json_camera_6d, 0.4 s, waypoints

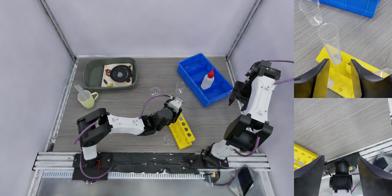R 441 36 831, 10 38 92, 88 40 -26, 54. L 156 61 919, 63 -47 62, 75 57 -33, 33. Camera 951, -2 -51 -86
{"right": {"position": [0.441, 0.036, 0.831], "rotation": [0.468, -0.832, 0.297, 0.878, 0.401, -0.260], "gripper": 0.054}, "left": {"position": [0.156, 0.061, 0.919], "rotation": [0.194, -0.677, -0.710, 0.754, 0.566, -0.333], "gripper": 0.033}}

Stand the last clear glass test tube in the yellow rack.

{"right": {"position": [0.440, 0.037, 0.831], "rotation": [0.467, -0.832, 0.299, 0.880, 0.404, -0.250], "gripper": 0.054}, "left": {"position": [0.120, 0.062, 0.855], "rotation": [0.176, -0.674, -0.718, 0.766, 0.552, -0.330], "gripper": 0.034}}
